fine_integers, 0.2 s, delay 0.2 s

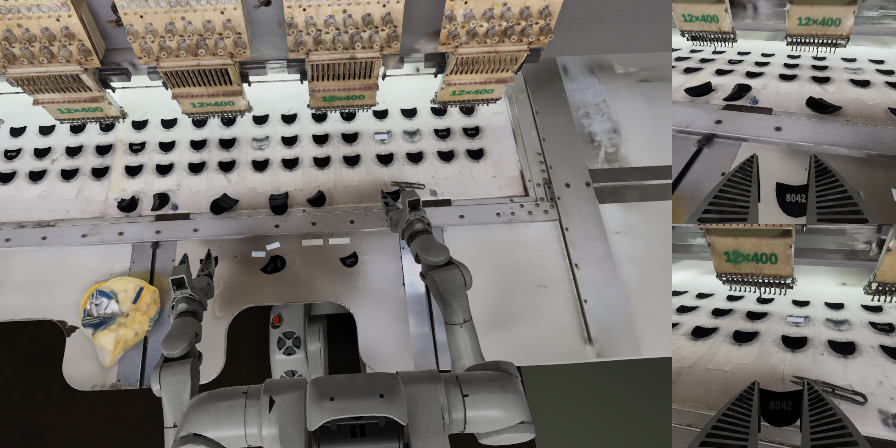R 556 -172 60, 81 13 -58, 16 -99 0, 46. L 396 392 53, 81 11 -57, 14 -99 1, 56. Camera 32 26 1214, 35 -2 -94, -6 -100 0
55577,-17191,6004,-27134,-2201,-14049,4579,39620,39156,5333,-27275,-2033,-14245,5594

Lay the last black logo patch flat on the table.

49897,-14897,6088,-27043,-2534,-14020,4384,39640,39140,5339,-27276,-2036,-14246,5680
